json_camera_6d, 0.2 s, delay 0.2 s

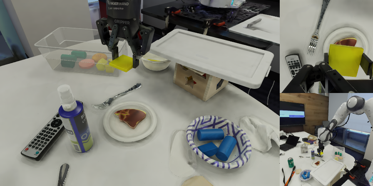R -37 -82 459, -2 77 64, 88 31 -36, 57. Camera 405, 0 -76 -65
{"arm": {"position": [-0.037, -0.082, 0.459], "rotation": [0.477, -0.554, 0.683, 0.879, 0.314, -0.359], "gripper": 0.057}}

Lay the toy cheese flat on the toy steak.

{"arm": {"position": [-0.029, -0.056, 0.447], "rotation": [0.445, -0.579, 0.683, 0.895, 0.286, -0.341], "gripper": 0.017}}
